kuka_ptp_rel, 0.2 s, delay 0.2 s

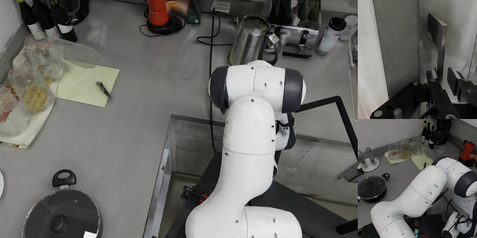R joints -61 51 -16 -132 158 125 113, 490 116 -77, 64 38 -67, -64 -22 -73, 20. Camera -174 62 1142, 42 25 -87, 52 -85 0

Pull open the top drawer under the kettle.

PTP_REL {A1 -1.05, A2 -0.27, A3 0.77, A4 0.03, A5 -0.14, A6 0.34, A7 -0.75}
GRIP(20.2)
